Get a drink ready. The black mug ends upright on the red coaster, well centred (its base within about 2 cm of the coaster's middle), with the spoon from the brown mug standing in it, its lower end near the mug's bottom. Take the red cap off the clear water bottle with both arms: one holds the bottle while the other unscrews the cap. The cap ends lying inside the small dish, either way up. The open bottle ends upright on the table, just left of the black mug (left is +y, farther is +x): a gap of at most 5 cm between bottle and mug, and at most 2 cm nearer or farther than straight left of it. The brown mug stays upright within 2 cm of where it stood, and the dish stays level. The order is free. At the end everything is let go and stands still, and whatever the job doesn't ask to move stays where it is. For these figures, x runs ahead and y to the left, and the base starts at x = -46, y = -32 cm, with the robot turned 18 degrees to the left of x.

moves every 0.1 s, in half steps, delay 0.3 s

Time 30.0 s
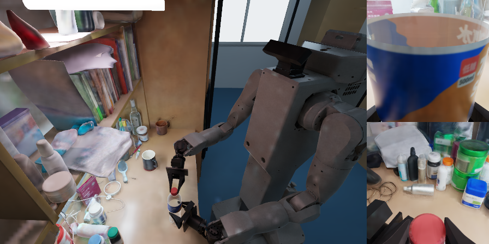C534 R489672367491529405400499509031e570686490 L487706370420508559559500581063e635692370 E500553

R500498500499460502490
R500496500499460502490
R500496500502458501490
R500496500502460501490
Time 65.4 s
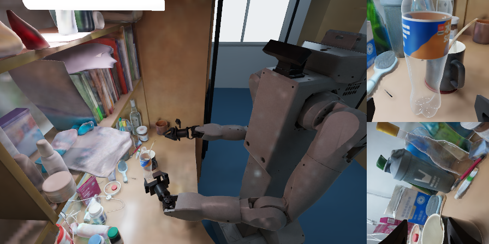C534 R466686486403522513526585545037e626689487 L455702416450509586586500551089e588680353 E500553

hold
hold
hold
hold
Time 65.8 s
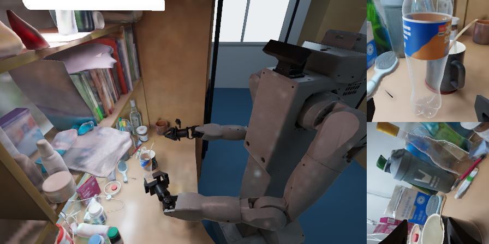C534 R466686486403522513526585545037e626689487 L455702416450509586586500551089e588680353 E500553

hold
hold
hold
hold
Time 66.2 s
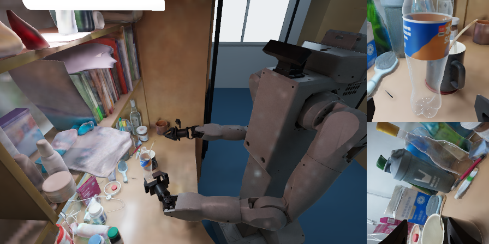C534 R466686486403522513526585545037e626689487 L455702416450509586586500551089e588680353 E500553

hold
hold
hold
hold
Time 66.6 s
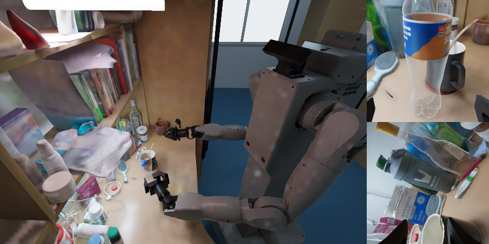C534 R466686486403522513526585545037e626689487 L455702416450509586586500551089e588680353 E500553

done
